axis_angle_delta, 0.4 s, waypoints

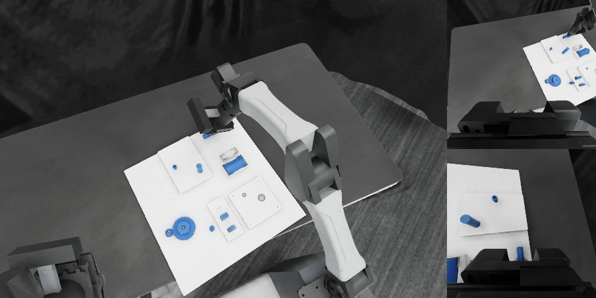R 525 -144 24, 15 57 -81, 99 -2 17, 12. L 239 236 173, 55 -15 -83, -26 -97 0, 30. Camera 147 0 762, 38 -18 -91, -43 -90 0

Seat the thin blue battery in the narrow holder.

right position: -0.6 -0.2 4.2; rotation: -0.26 -0.05 0.96 0.4; gripper: 0.0
left position: 0.0 0.0 0.0; rotation: 0.34 0.59 -0.74 0.7; gripper: 3.2
